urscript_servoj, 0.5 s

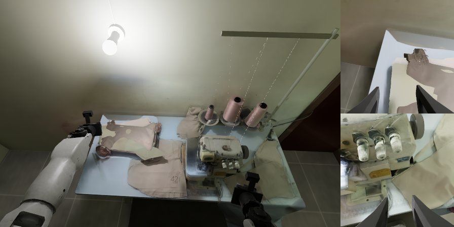R joints 37 -14 9 119 -29 -30 -32, 342 -243 216, 68 -16 -71, -24 -97 -1, 29. L joints 14 35 -19 -60 44 23 -4, 678 484 160, 71 8 -70, 12 -99 1, 44. Torso joints -30. Base. Camera 162 62 982, 60 0 -80, 0 -100 0
servoj([0.6441, -0.2501, 0.1488, 2.0713, -0.5070, -0.5152, -0.5602]) # right
rq_move(173) # right
servoj([0.2447, 0.6072, -0.3322, -1.0556, 0.7618, 0.4091, -0.0698]) # left
rq_move(130) # left
set_torso([-0.030])
set_base([0.000, 0.000, 0.0000])

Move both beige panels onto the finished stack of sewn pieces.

rq_move(169) # right
servoj([0.0755, 0.6904, -0.2231, -1.3513, 0.8491, 0.5204, -0.1727]) # left
rq_move(128) # left
